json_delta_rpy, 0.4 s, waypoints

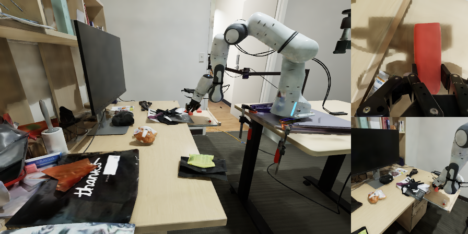R 455 -440 -35, 28 -38 -88, -92 -38 -12, 39. Camera 740 813 397, -12 -93 -35, -99 13 0

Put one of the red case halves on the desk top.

{"arm": {"position": {"x": -18.1, "y": 24.0, "z": 48.3}, "rotation": {"roll": 0.2, "pitch": 0.0, "yaw": 0.4}, "grip": 0.00}}
